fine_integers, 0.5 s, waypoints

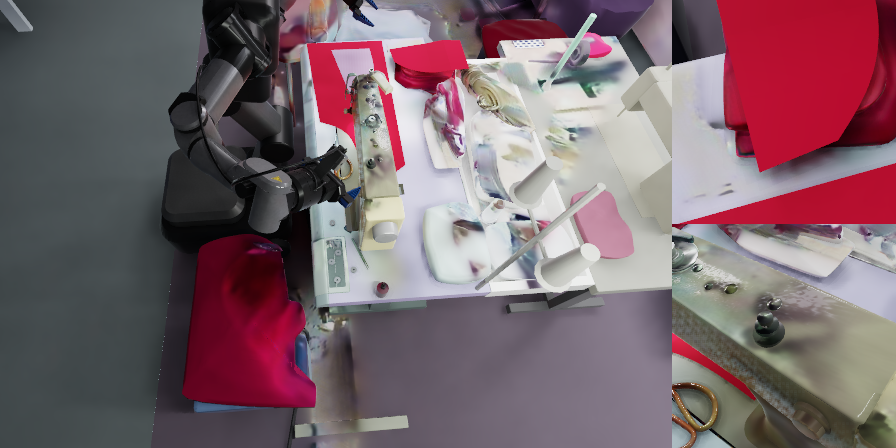R 235 -522 351, 60 57 -56, 64 -77 -9, 101. L 431 325 201, 76 -20 -62, -25 -97 -1, 101. Camera 163 -1063 1175, 5 44 -90, 100 -8 1
23509,-52210,35054,-23488,-7830,-11906,10100,43074,32467,20061,27107,-3516,13186,10100

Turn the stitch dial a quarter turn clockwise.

20270,-50002,26498,-22923,-5820,-15436,7962,43074,32467,20061,27107,-3516,13186,10100
